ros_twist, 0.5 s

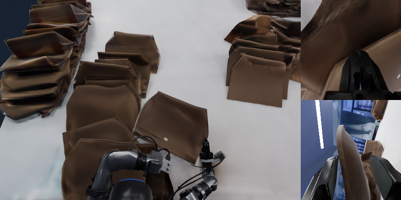R 331 -310 138, 93 7 36, 37 -10 -92, 43. L 203 -43 123, 0 9 -100, -96 27 3, 0. Camera 48 -31 1028, 49 -1 -87, 2 -100 2

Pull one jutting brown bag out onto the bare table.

right_twist: {linear: {x: 0.000, y: 0.000, z: 0.000}, angular: {x: 0.00, y: 0.00, z: 0.00}}
right_gripper: {position: 0.014}
left_twist: {linear: {x: -0.002, y: -0.001, z: -0.041}, angular: {x: 0.00, y: 0.00, z: 0.00}}
left_gripper: {position: 0.000}
